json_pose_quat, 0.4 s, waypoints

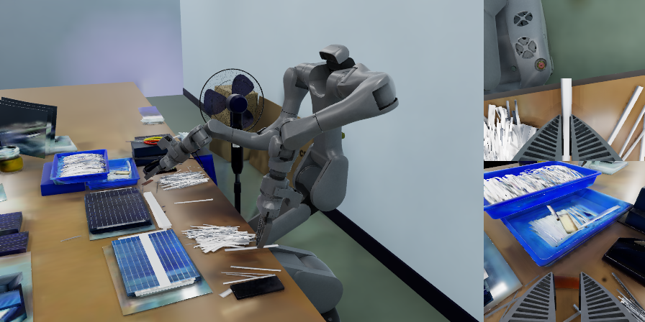R 414 -369 40, 57 -51 -64, -67 -74 0, 35. L 173 354 39, 22 -4 -98, 17 99 0, 9. Base. Camera 689 1600 820, -32 -88 -34, -94 34 0
{"right": {"position": [0.414, -0.369, 0.040], "rotation": [0.150, 0.846, -0.324, 0.397], "gripper": 0.035}, "left": {"position": [0.173, 0.354, 0.039], "rotation": [0.111, 0.083, 0.990, -0.009], "gripper": 0.009}, "base": [0.000, 0.000, 0.000]}

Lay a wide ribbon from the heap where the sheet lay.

{"right": {"position": [0.411, -0.363, 0.042], "rotation": [0.147, 0.847, -0.324, 0.395], "gripper": 0.034}, "left": {"position": [0.175, 0.354, 0.044], "rotation": [0.114, 0.082, 0.990, -0.008], "gripper": 0.005}}
